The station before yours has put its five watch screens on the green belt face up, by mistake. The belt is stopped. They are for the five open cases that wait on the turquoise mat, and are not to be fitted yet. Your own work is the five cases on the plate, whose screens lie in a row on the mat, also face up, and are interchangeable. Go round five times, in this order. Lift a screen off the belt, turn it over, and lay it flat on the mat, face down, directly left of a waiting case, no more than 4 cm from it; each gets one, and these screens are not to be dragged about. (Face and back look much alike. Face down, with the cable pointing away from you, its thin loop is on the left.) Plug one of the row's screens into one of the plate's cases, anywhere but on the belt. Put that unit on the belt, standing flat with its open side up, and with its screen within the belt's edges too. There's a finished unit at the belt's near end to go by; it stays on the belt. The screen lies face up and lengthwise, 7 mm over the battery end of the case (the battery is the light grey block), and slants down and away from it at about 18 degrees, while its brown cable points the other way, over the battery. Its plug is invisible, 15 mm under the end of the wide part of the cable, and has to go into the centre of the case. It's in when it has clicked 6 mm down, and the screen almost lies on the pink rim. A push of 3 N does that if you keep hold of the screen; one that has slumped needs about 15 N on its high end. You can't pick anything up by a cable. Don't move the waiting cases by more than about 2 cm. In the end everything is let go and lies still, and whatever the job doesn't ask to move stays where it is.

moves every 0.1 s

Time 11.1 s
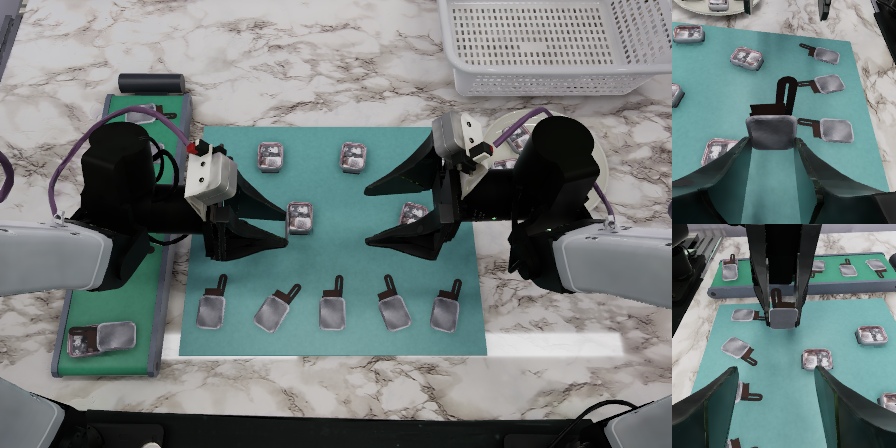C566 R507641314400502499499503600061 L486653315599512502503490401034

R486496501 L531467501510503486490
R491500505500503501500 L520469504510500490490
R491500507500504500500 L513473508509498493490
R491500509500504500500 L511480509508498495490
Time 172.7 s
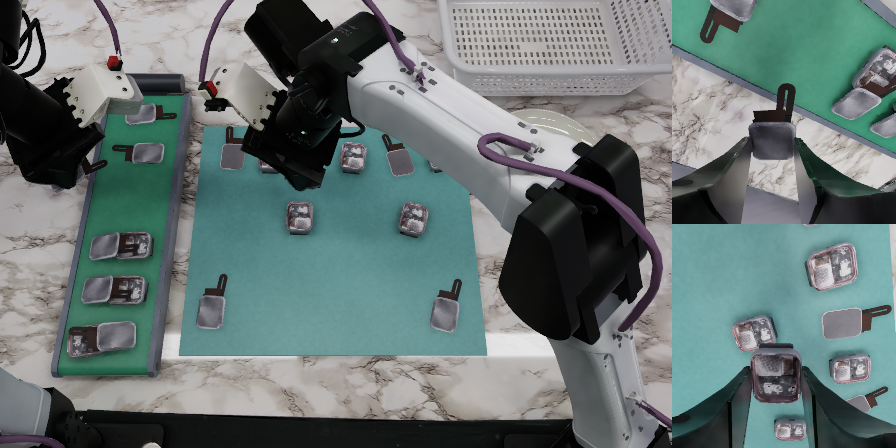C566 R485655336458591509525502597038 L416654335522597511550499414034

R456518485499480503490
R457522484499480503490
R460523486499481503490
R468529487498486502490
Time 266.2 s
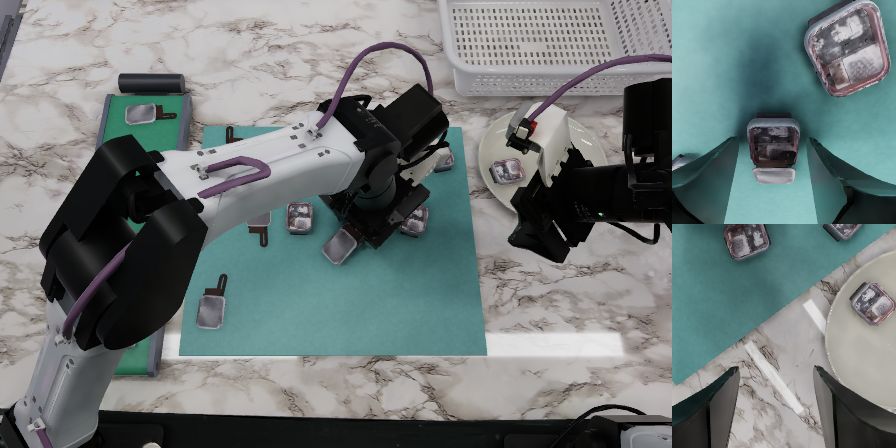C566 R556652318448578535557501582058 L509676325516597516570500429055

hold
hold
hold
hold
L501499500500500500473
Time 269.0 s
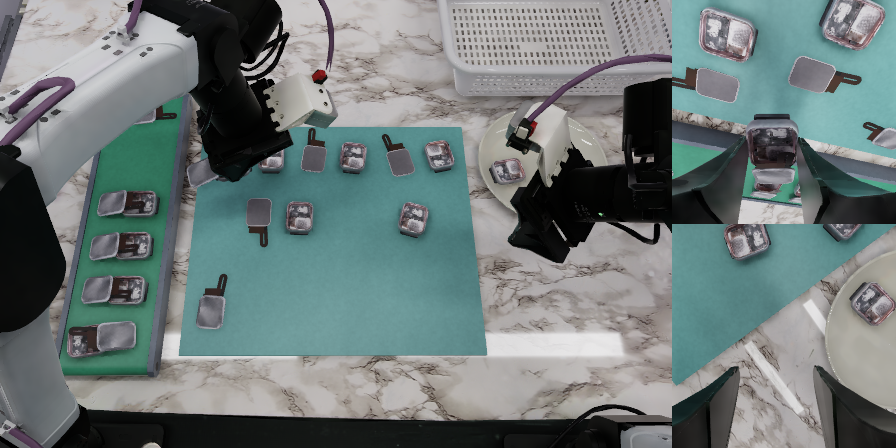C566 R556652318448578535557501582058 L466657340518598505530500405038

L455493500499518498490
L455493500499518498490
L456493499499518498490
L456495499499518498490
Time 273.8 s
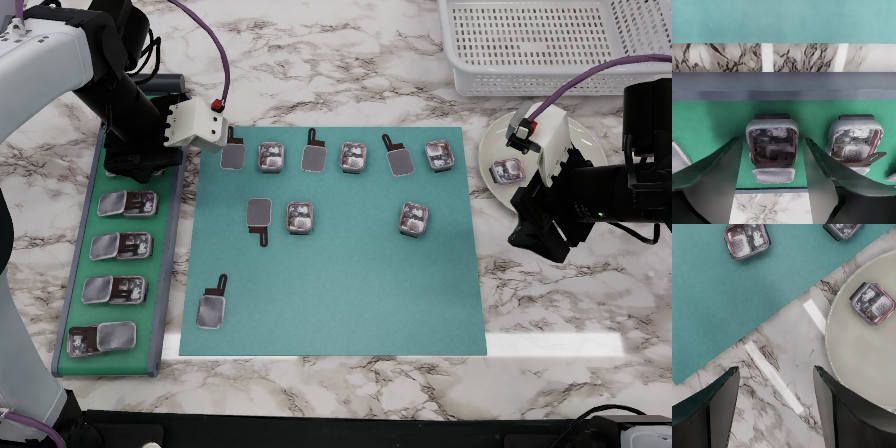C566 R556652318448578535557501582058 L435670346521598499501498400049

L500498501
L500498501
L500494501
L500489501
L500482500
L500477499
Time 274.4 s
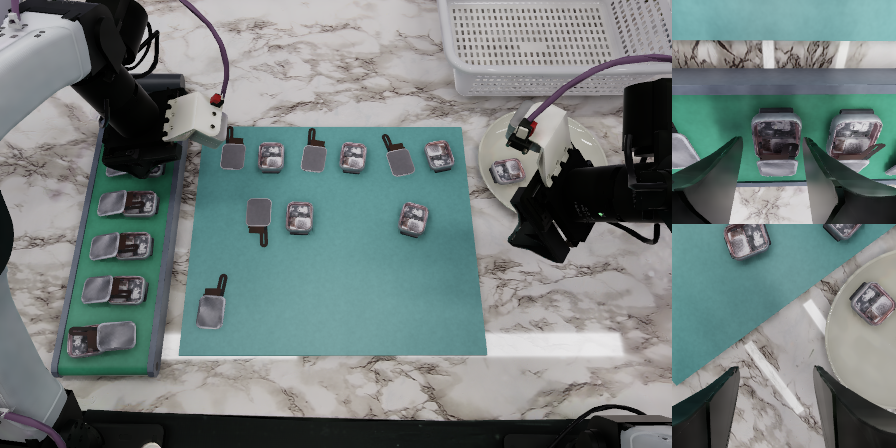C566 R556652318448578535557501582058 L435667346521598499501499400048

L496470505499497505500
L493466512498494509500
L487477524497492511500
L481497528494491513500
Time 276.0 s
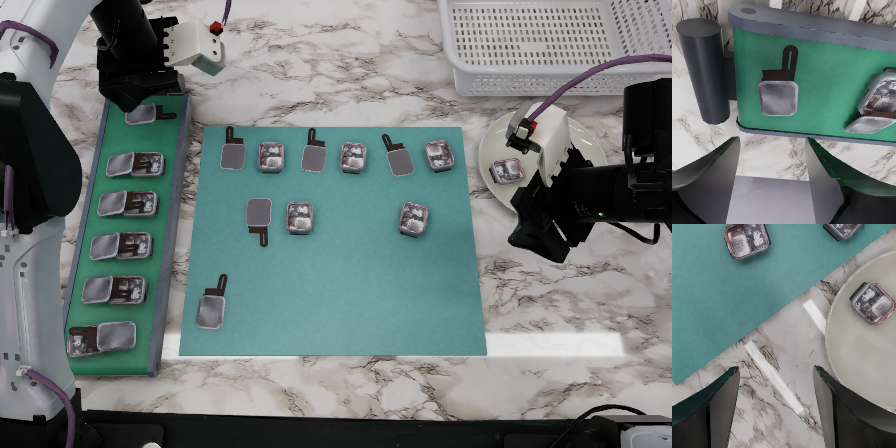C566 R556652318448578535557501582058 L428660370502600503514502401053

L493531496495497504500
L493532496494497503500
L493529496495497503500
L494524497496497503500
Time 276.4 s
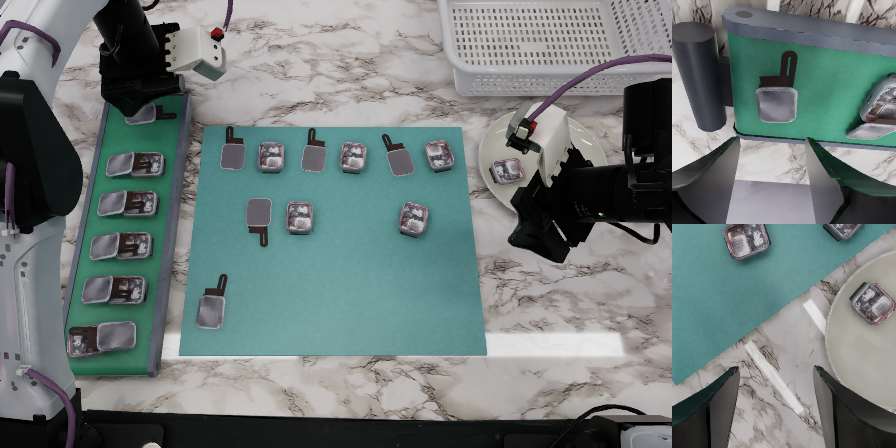C566 R556652318448578535557501582058 L428663369502600502514501401053

L494522497496497503500
L494521496495497503500
L494520496495497503500
L495519496496498503500
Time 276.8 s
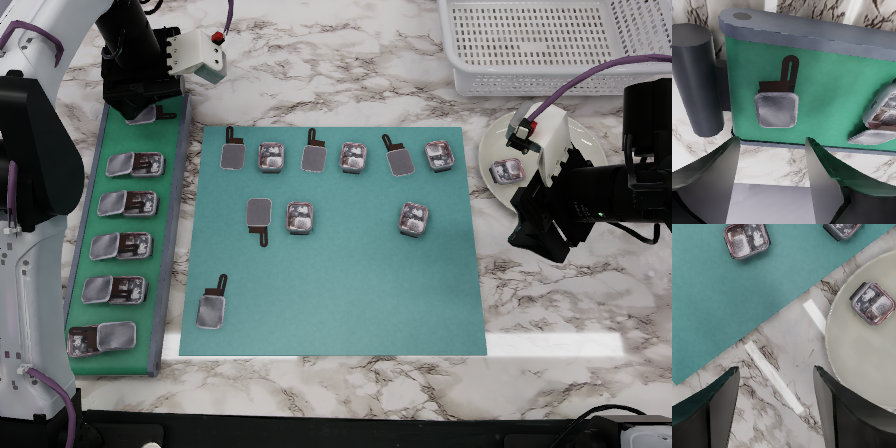C566 R556652318448578535557501582058 L427666369501600500515500401053

L496514496497498502500
L498506498
hold
hold
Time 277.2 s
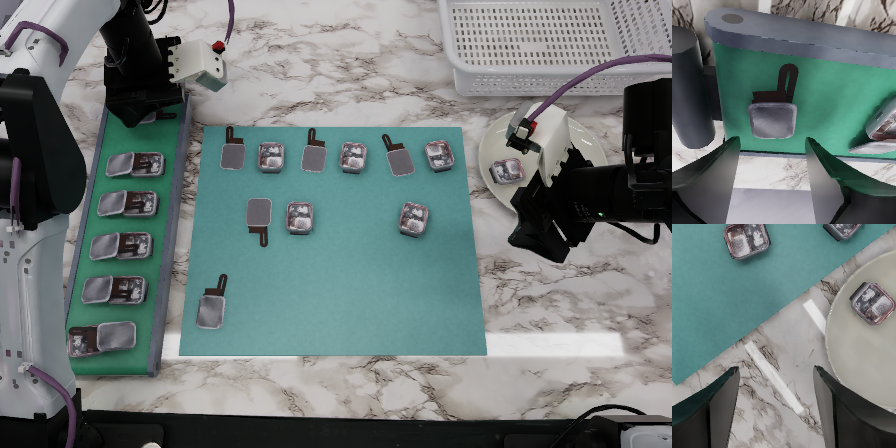C566 R556652318448578535557501582058 L426668369499600498517498401053

hold
L500498501
hold
hold
L501498501
L501498501
hold
L501498501
L501498501
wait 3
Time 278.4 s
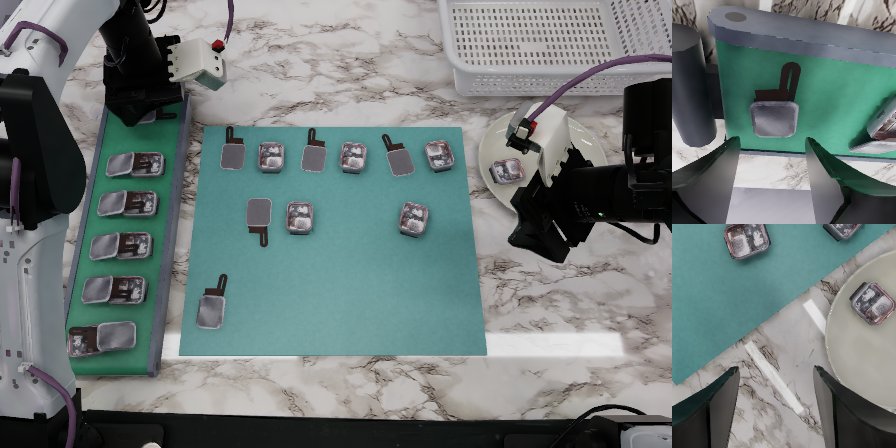C566 R556652318448578535557501582059 L426668369499600499517499401053

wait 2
L501503500
L502505501
L502508501
L502511501
L502511502
L502510501
L502510499
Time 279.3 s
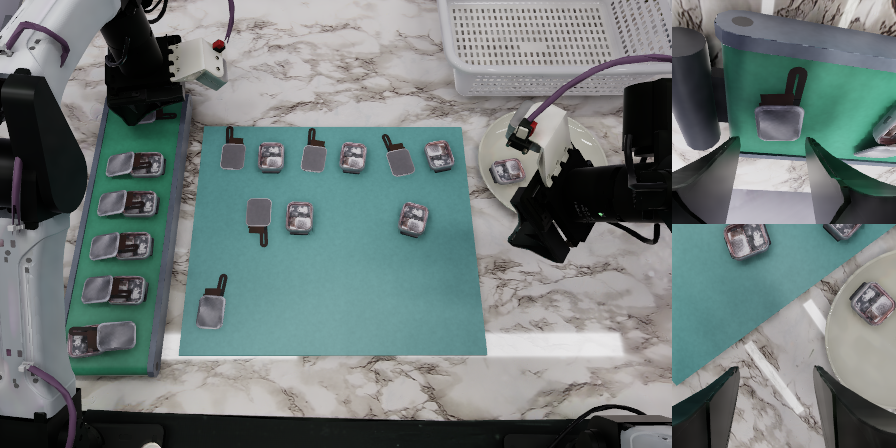C566 R556652318448578535557501582059 L426669370499600500517500401053

L502509498
L501508498
L501508497
L502508496
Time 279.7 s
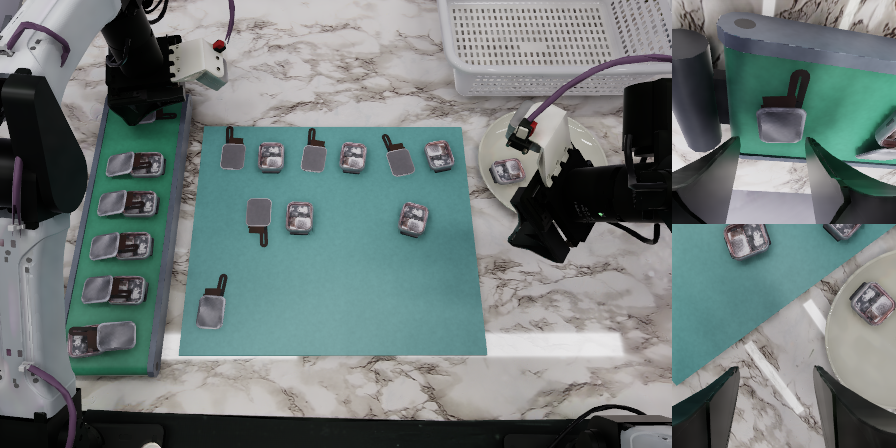C566 R556652318448578535557501582059 L426670370499600500517500401053

L501507496
L501504498
hold
hold
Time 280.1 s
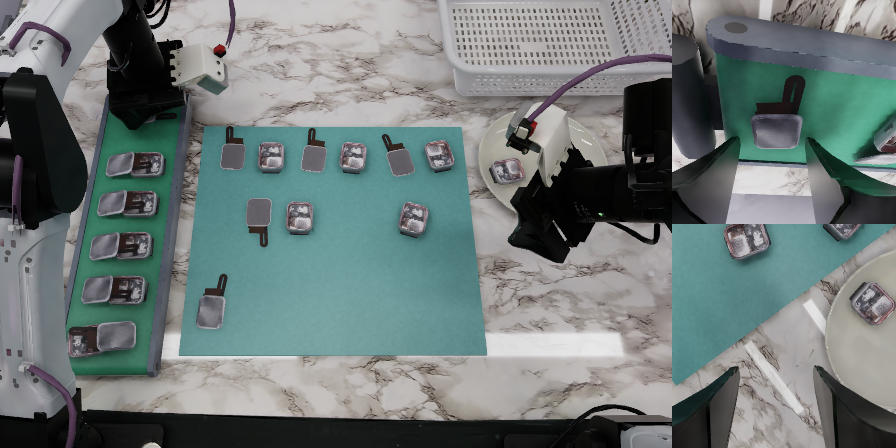C566 R556652318448578535557501582059 L426671369499600499517499401053

L501501500500501500472
L501501500500501500472
L501501499499501500479
L500501499499501500492
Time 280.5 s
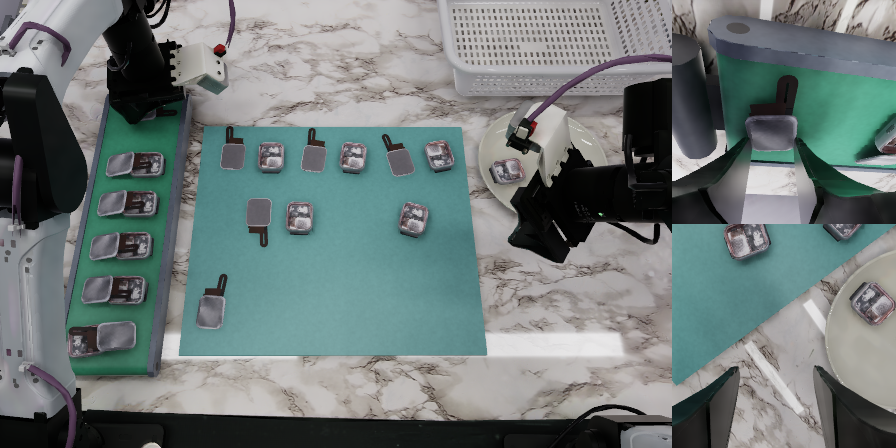C566 R556652318448578535557501582059 L426671370499600499517499401034

L500501499499501500492
L500501499499501500492
R497499500501497504500 L500491499
R494498499501494508500 L500482499
R489497499502491512500 L501471499501501492490
R484497498503488514500 L502461499503502484490
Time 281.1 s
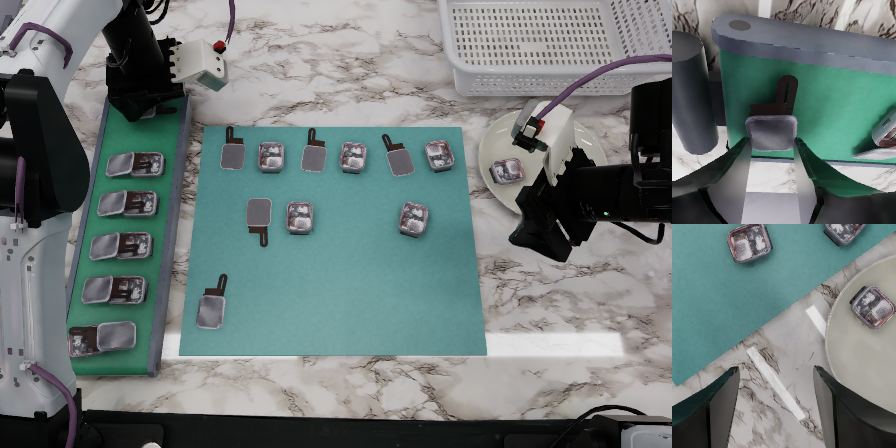C566 R556652318443575535556503583059 L427669369501600498517498401034

R479496497503487516500 L513456490502503476490
R477494496504486516500 L519450483502504472490
R481495497503489513500 L520451485504504478490
R480494497504489513500 L530453479506505477490
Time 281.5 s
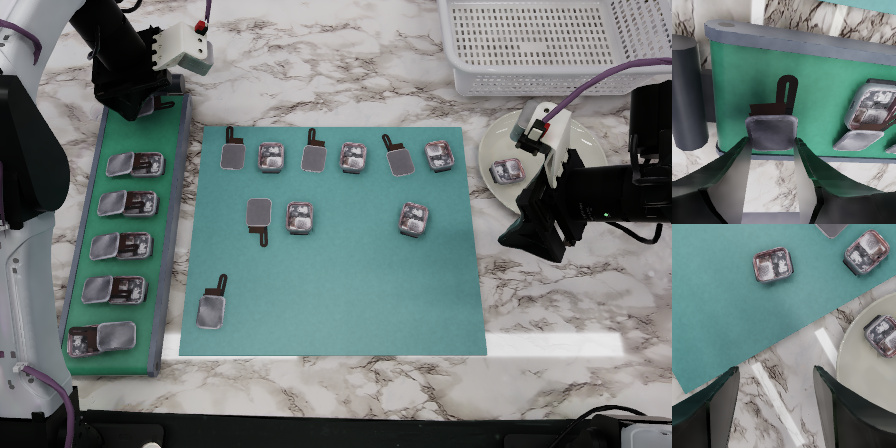C566 R552651318432567531547508588059 L429663366521598496516493402034

R478494497504489514500 L536462472506504476490
R480495497504490513500 L532472475505504479490
R476494497504490513500 L535473481508503477490
R473492497504490514500 L538473485510503475490
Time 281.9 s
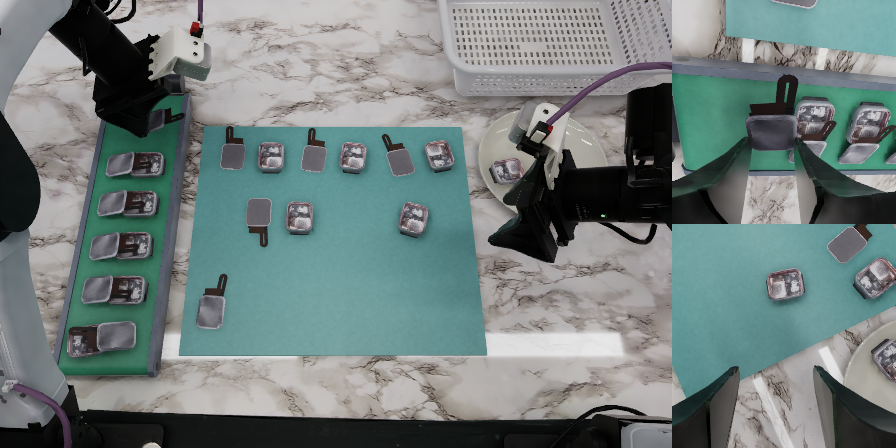C566 R548650318425560528541509591059 L437660356538592493513487402034

R475492497504490513500 L533476486509503478490
R470491496503490514500 L536473484510503476490
R468491495503489515500 L538471485512503474490
R471492494502491513500 L534474486510503478490
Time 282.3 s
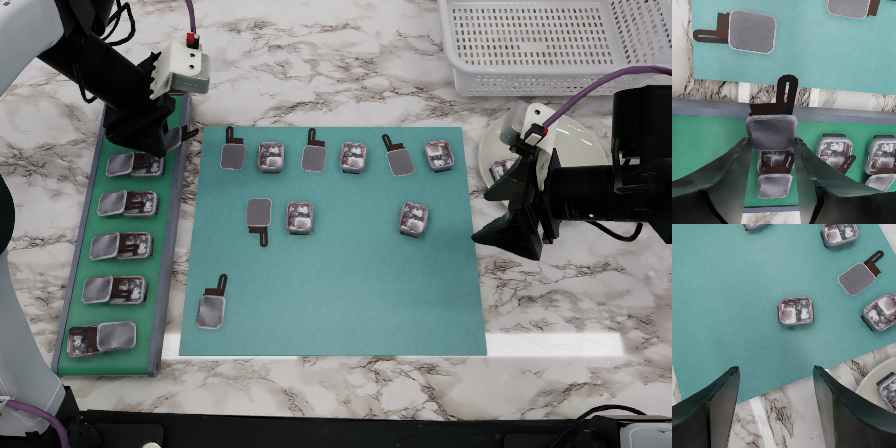C566 R541648318418551525534508594059 L444659347555583494511486402034

R469491494502490514500 L536472484511503476490
R469490495502491515500 L539471485512503474490
R472491495502491513500 L535475484510503477490
R470490494502491514500 L539472483511503475490
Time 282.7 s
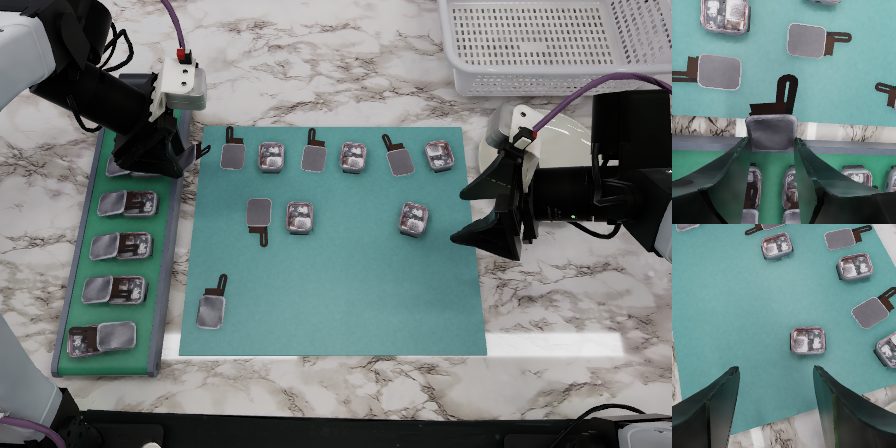C566 R535647318412543521527509596059 L451657340569572496508486401034

R469489495502491515500 L542471483511503473490
R473490495502492514500 L538474484510502476490
R472489495502491514500 L540471482509502475490
R471487496503491515500 L541470482510501473490
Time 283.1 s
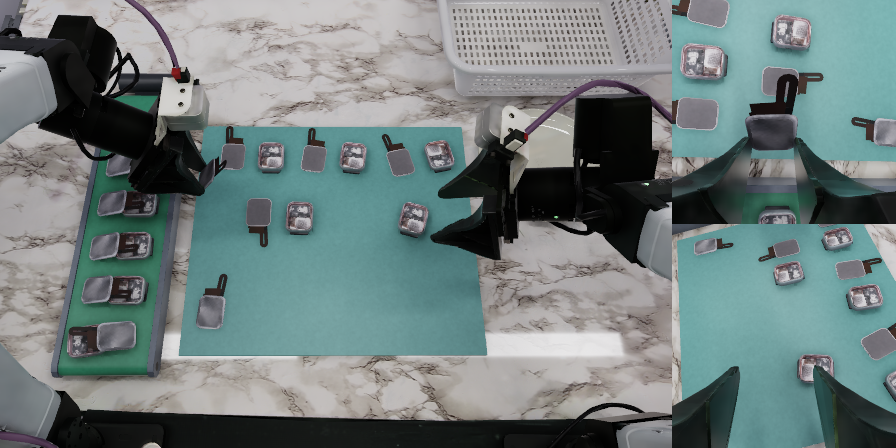C566 R528646318407533517521509597059 L459655333581559497505488401034

R474488495503491513500 L536472484509502476490
R472488494503491514500 L538471482509502474490
R471487495504491515500 L539469484510502472490
R474488495504492513500 L534472484509502475490
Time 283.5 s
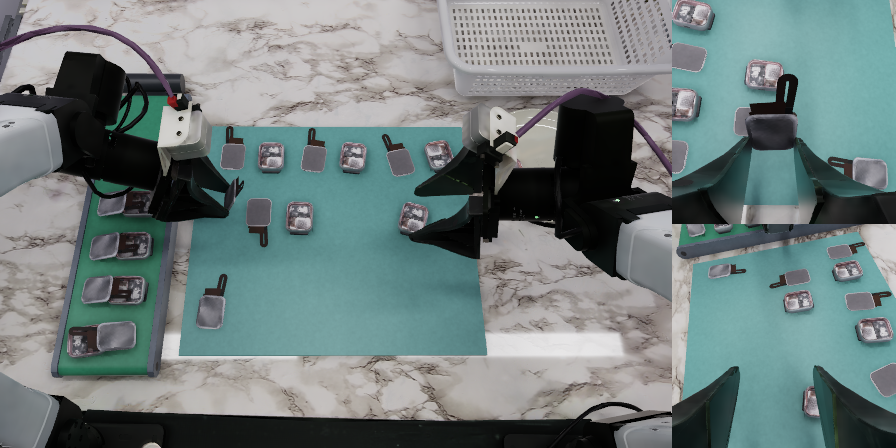C566 R521645317403523513515508599059 L468655324590543499504489401034

R472487495504491513500 L538469484509502474490
R472483496505491514500 L541466488511502472490
R476485496505492512500 L535469488510502475490
R476487494505492513500 L539466492511503474490
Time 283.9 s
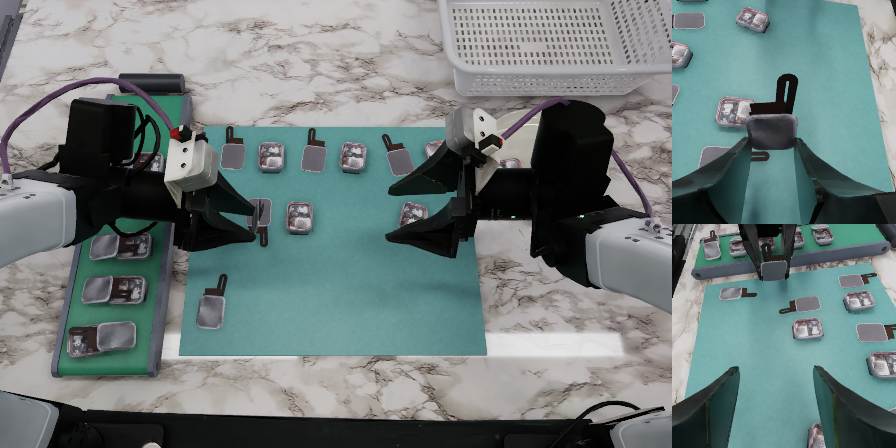C566 R514644317401513507508508599059 L476655317597526502505488401034

R477485495506492513500 L540463495513503473490
R478486495506492512500 L541463495513503474490
R477486494505494509500 L541469494511503478490
R479485494505496506500 L539472492509503483490
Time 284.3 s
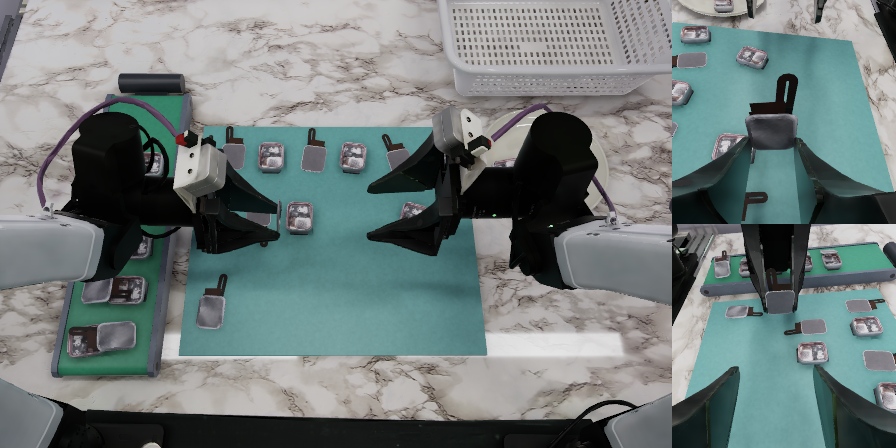C566 R508642316400503502502506600059 L484653317599512501503490401034

R480487495504498504500 L536471493509502486490
R483491498503499503500 L529471499510500490490
R487494502 L517474506510498493490
R488495504 L511480508508497495490
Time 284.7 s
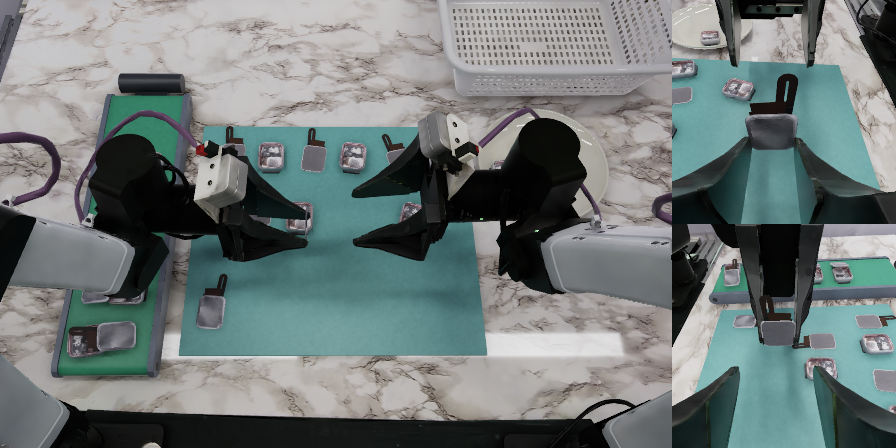C566 R504641314400502499499504600059 L491649313600504498498494400034

R488494505 L511485508506497496490
R487493504 L513488507505498497490
R486493505502502501500 L514489507504498497490
R487494505 L513488508505498498490
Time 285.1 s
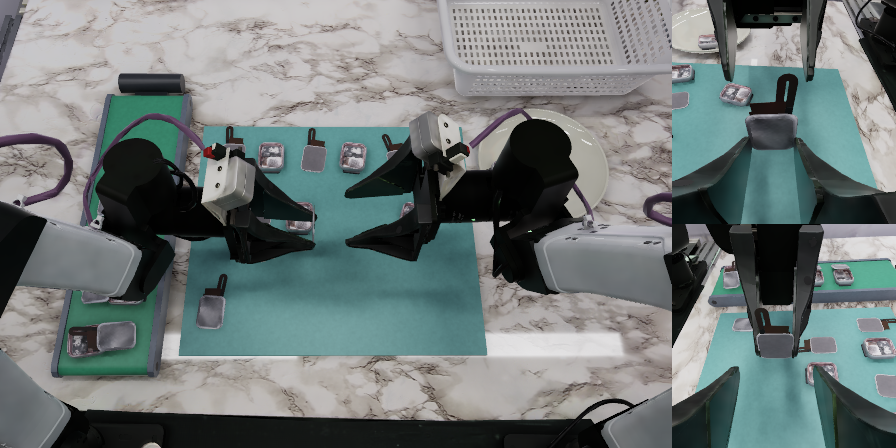C566 R502641314400501499499504600059 L494649313600504498498493400034

R489494505 L511486509506498497490
R492496505 L508485510506498497490
R494497505 L507485511506498497490
R494497504 L506485511506498497490
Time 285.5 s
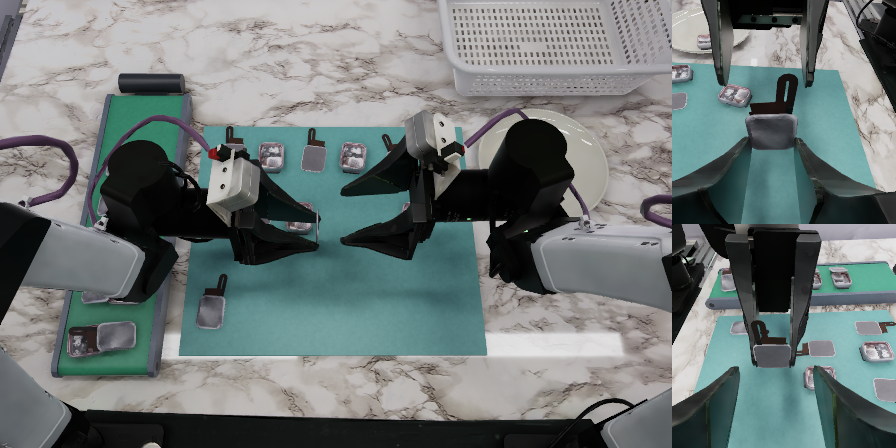C566 R501640314400501500500503600059 L494649313600504499499493400034

R494497504 L506485510506498497490
R494497504 L506485510506498497490
R495497503 L505486508506499497490
R497498502 L504490505504499498490
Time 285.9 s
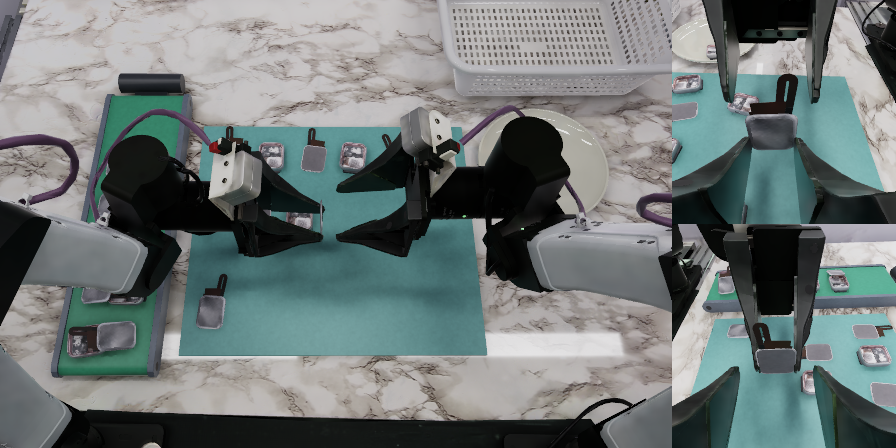C566 R500640315400501500500503600059 L496647315600502500500497400034

L501495502
L500498500
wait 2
R497500500
R494500500
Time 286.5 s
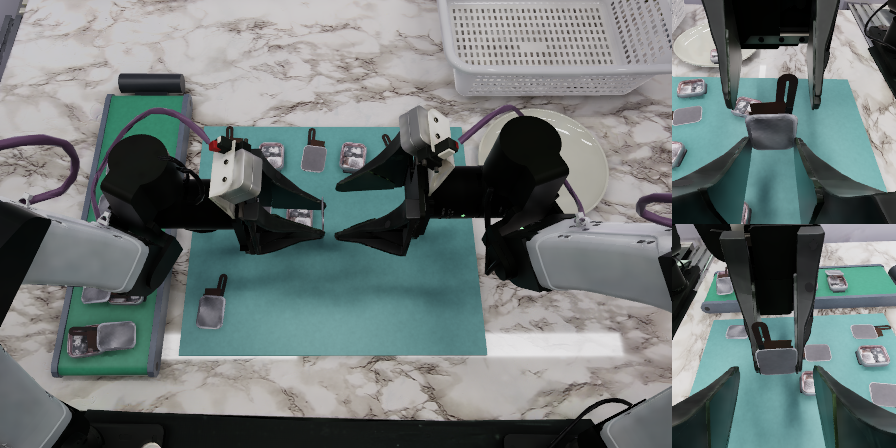C566 R499639316400501501501503600059 L496646315600501500500498400034

R491500500
R492501500
R493501500
R493501501
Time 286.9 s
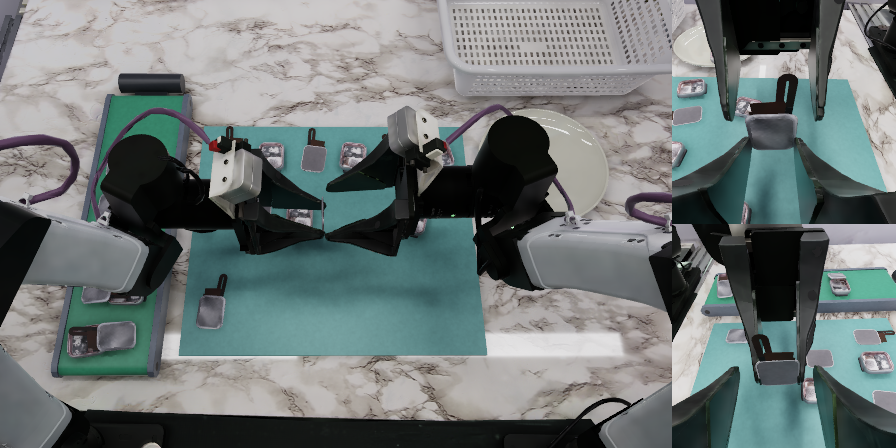C566 R497640315400501500500503600059 L496646315600501500500498400034

R494501501
R496500501
R498500501
hold
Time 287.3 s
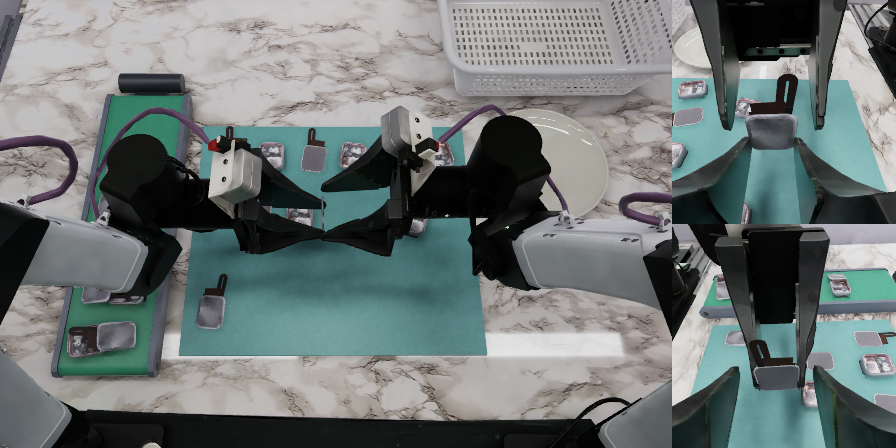C566 R495640315400501500500503600059 L496645315600501500500498400034

hold
hold
hold
R500500500501500500466
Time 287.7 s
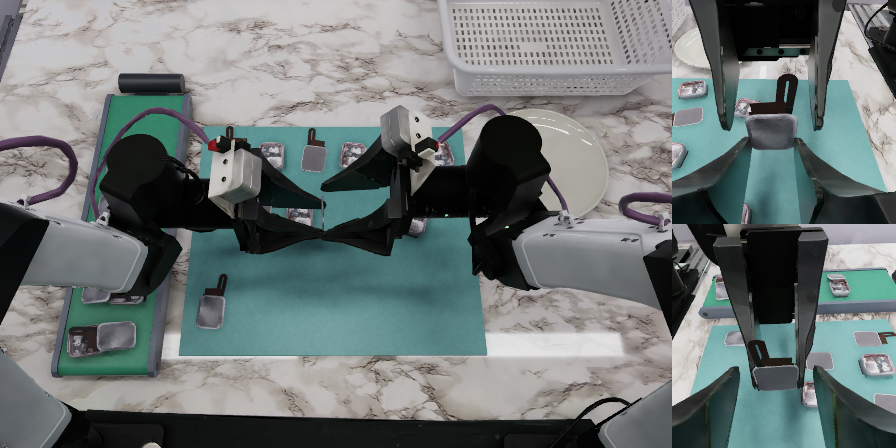C566 R495640316400501501501503600054 L496645315600501500500498400034

R500500500501500500466
R500500500500500500475
R500500500500500500491
R500500500500500500491
R500500501501500500491
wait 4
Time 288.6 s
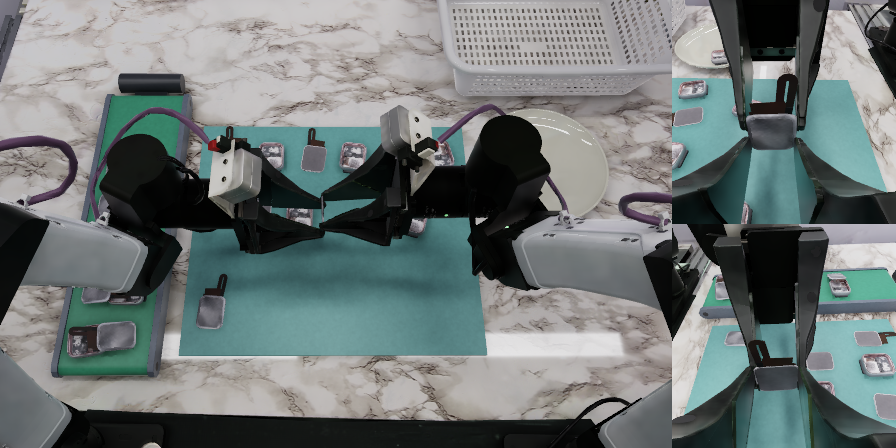C566 R495640316400501501501503600034 L496645315600501501501498400034

L500501500500500500519
L500501500500500500519
L500501500500500500516
hold
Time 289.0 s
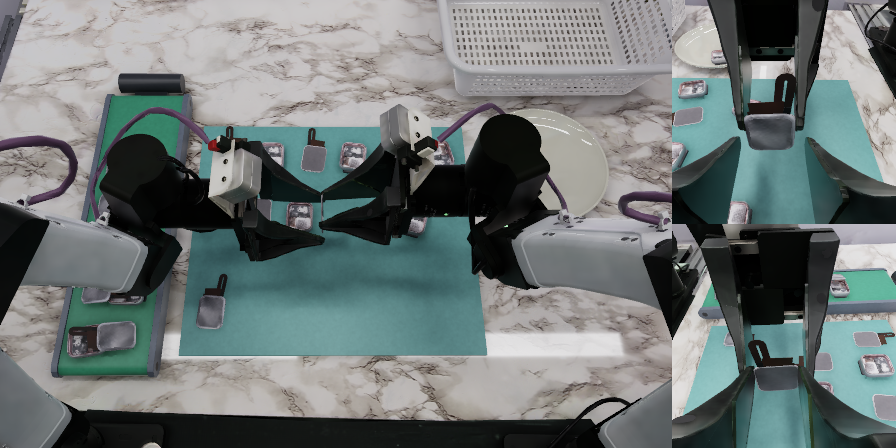C566 R495640316400501501501503600034 L496645315600501501501498400052

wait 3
R510501500 L491501500
R519501500 L482501500
R520502501493500494490 L481501498495499506500
R520504499488500488490 L482499498491499510500
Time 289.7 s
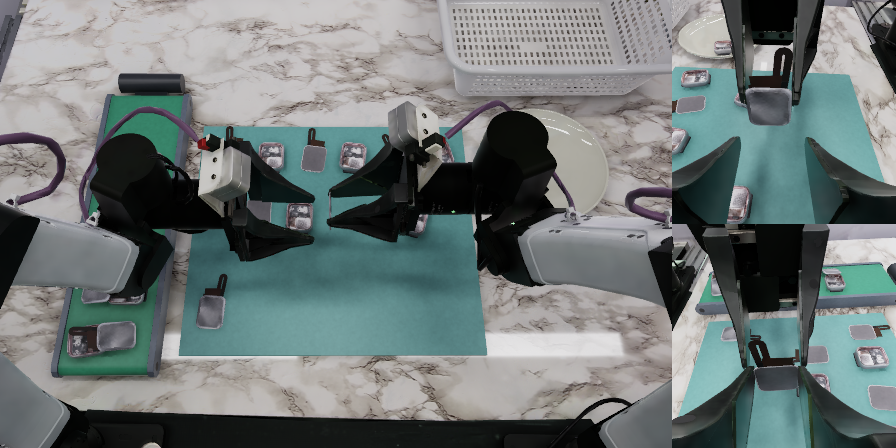C566 R498641317400504502503506600034 L492646316600503503503495400052

R515503496483500484490 L487497496487498515500
R511499497481500482490 L487502497484498517500
R511505498479501480490 L486509501481496519500
R513514498476503478490 L483515501478493521500
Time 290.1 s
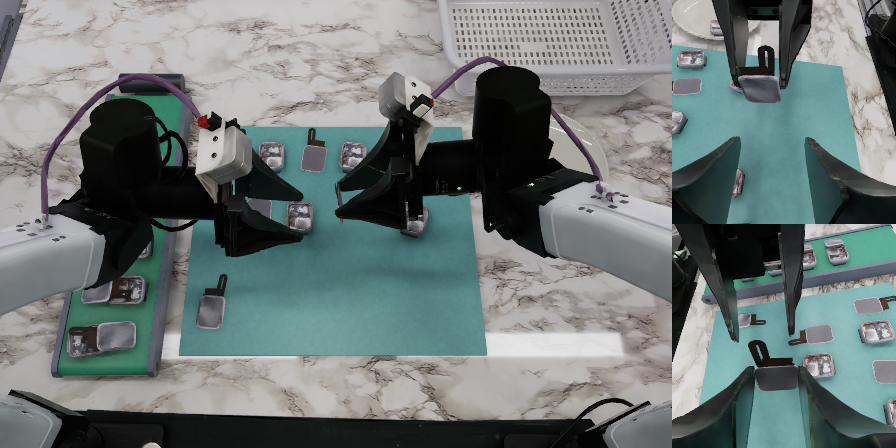C566 R500639319402519501505519598034 L490643315598517504506486401052

R515518497475505477490 L481516499478492521500
R516519496475507477490 L479512498479491521500
R516521498475508477490 L478509497481491520500
R516523499475509477490 L477507497482490520500
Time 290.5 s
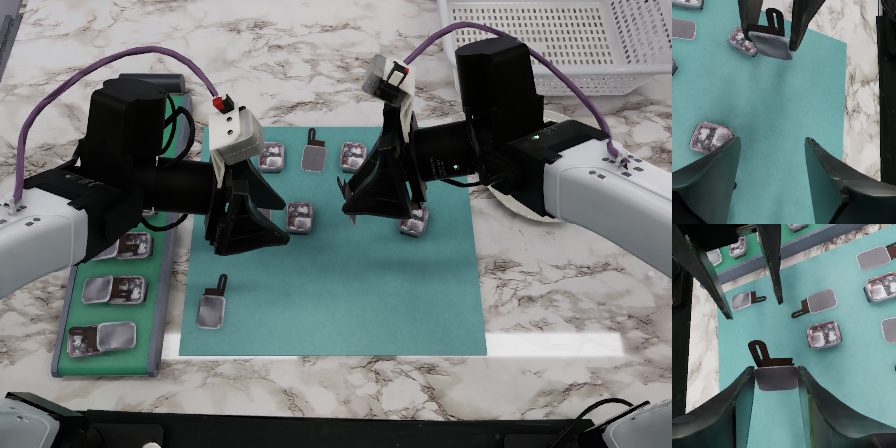C566 R502642321407538502517536592034 L485646315593537507519470407052

R515524500475510477490 L477507495483490520500
R514521500477511478490 L477506494483489519500
R513519501478512478490 L477506493484488519500
R512517500478512478490 L478505493485487518500
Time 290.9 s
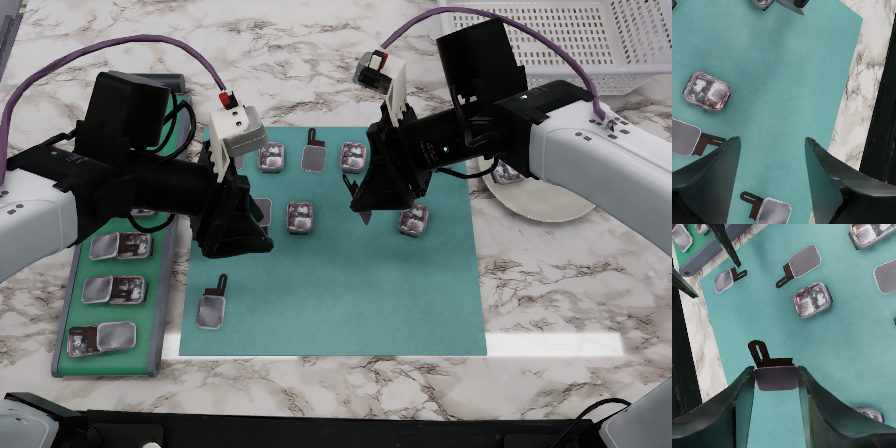C566 R505647324417556502534547581034 L479649313583555509535461415052

R510516500478514479490 L480504493486486518500
R509515499478515479490 L482503493486486518500
R510515498479516479490 L484502492487485517500
R510514499480517479490 L485502491487484517500
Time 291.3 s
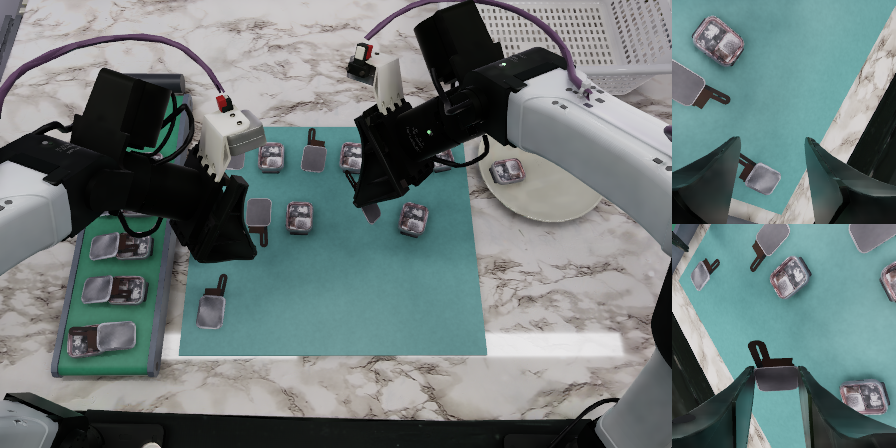C566 R507651327430571501553551568034 L473652311570570511553459426052

R509514500481518479490 L487503489488484517500
R509514500482519479490 L488502490489483517500
R509514500483520479490 L489502491490482517500
R509514499484521479490 L489502491491481517500
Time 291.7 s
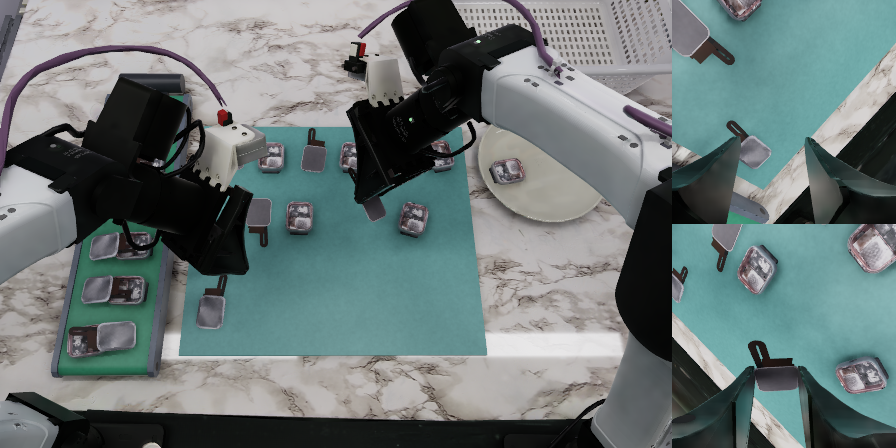C566 R509655329445583501572547551034 L469656307555583512570462440052

R510514499485522478490 L489502492492480516500
R509514500486523478490 L489502492492480516500
R509514500487524478490 L489502492493479516500
R509514499488524479490 L490502492494479517500
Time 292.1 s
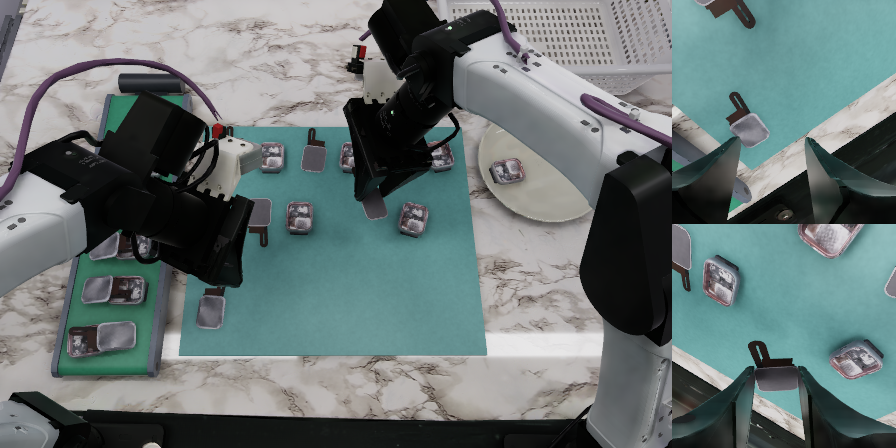C566 R510659332462592500588536532034 L466659304538591513585471456052

R510514498490525479490 L490503492495479517500
R510514497491525478490 L490503493496478517500
R509514497492525478490 L489504494497477517500
R508514498493526478490 L489506494497477517500
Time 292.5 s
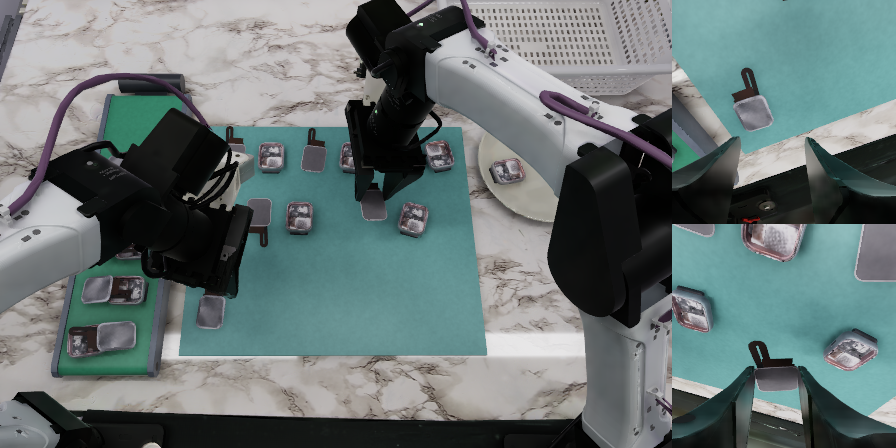C566 R511664333480598500597520511034 L463661300521597515595483473052

R509514496495526478490 L489507494497477518500
R510513495496527478490 L489509494497477518500
R510515494497520483490 L490512494498482514500
R508516495497514488490 L491511496500488509500
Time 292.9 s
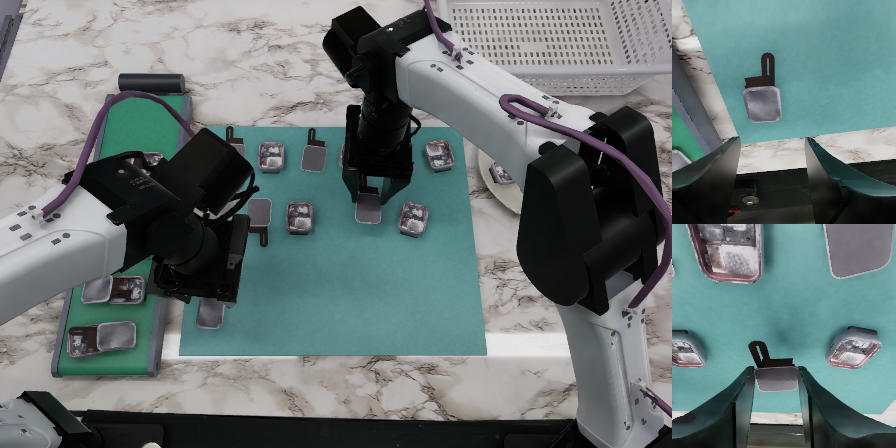C566 R511668333496600501600504492034 L461664298505599515599496490052

R508516495498509493490 L492511497501493505500
R507515495498506495490 L492514495500496504500
R506512495498505496490 L494511495500498503500
R506513495498504497490 L497509499
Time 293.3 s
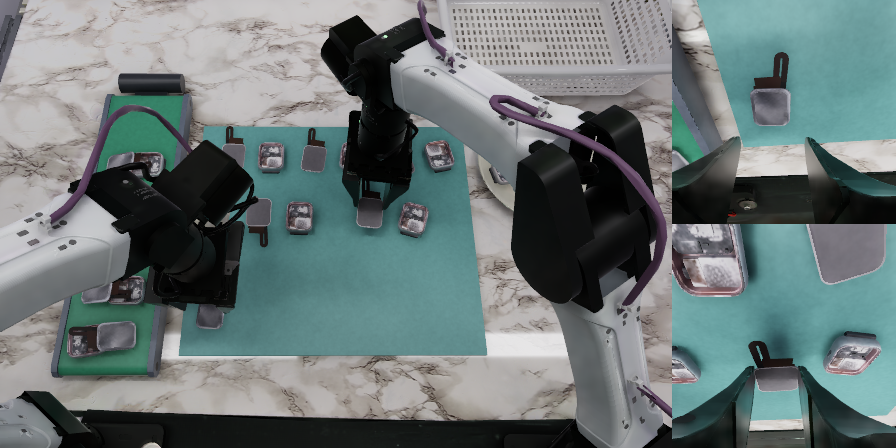C566 R512671333499600500599501489034 L459667297502599515600499494052

R505514495498504497490 L499508501
R506516494497503497490 L499510500
R506517494497503497490 L498512499
R505515494497503497490 L498511499
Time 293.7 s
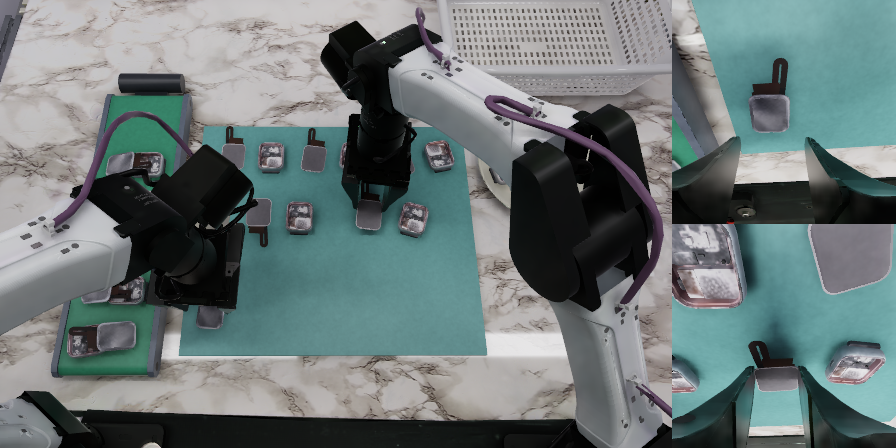C566 R512673333499600500599501488034 L459669297503599516600498494052

R506512494497503497490 L498508499
R506508494498503498490 L499506500
R506507493498503498490 L498506499499499503500
R506506493498503498490 L497506498499499503500
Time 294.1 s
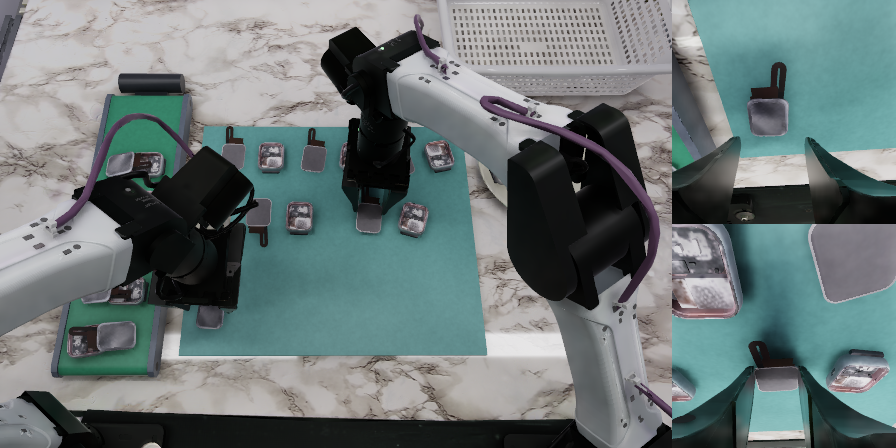C566 R512675333500600499599500488034 L459670297503599517600498495052

R505503494498503498490 L497505498499500503500
R504501496498503498490 L497504497499500503500
R503500497 L498503498
R503499498 L499502499
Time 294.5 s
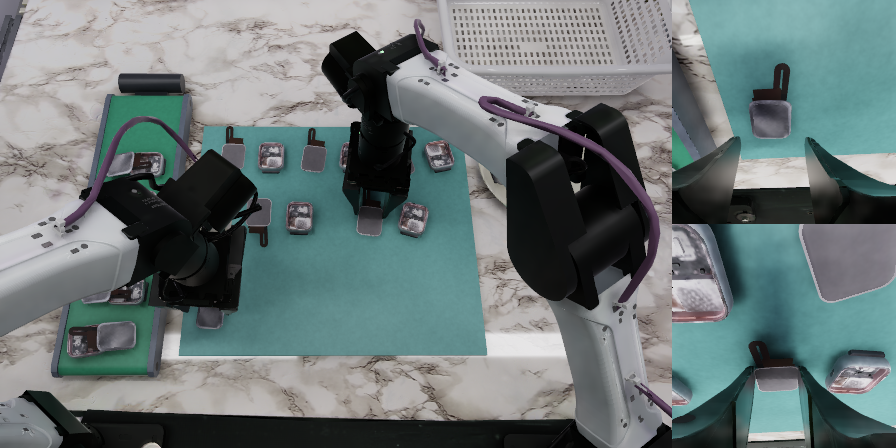C566 R512676332500600499599499486034 L459671297501599516600500495052

R502500499
R502499499
R502499499
R502499499
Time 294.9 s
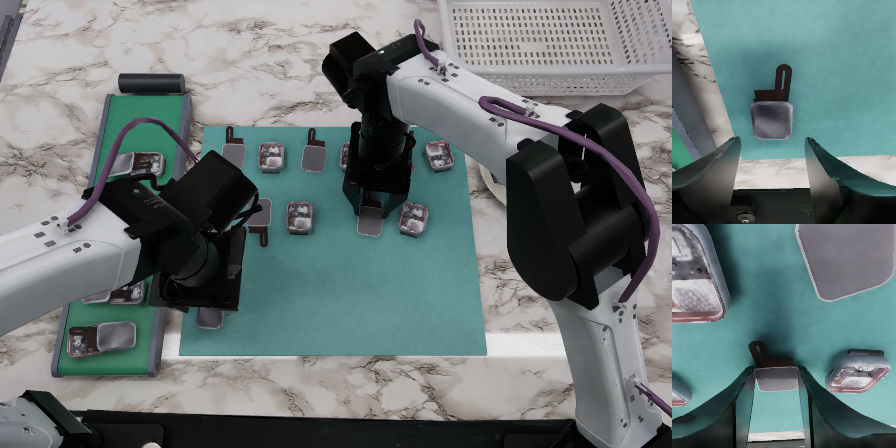C566 R513676332501600498599499485034 L459671297500599516600501495052

hold
hold
hold
hold
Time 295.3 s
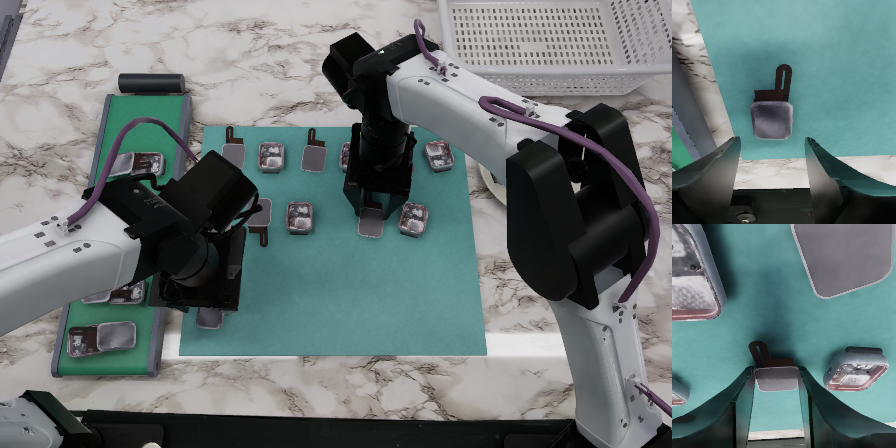C566 R513676332501600498599498485034 L459671297500599516600501495052

hold
hold
R500500501501499500514
R499500501501499500512
R499500501501499500510
